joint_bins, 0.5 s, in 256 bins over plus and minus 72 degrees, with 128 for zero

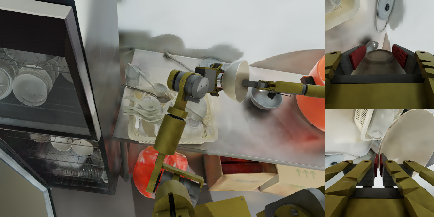R joints -80 95 -107 109 47 -62 7, 567 -83 237, 48 84 -26, -46 49 74, 4. L joints -117 -102 118 -98 -30 76 -99, 591 24 247, 38 -75 -54, 70 -14 70, 60. Camera 38 465 939, 53 -20 -82, -20 -97 10

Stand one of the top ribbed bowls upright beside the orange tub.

128 128 128 128 128 128 127 0 128 129 128 129 128 128 128 231
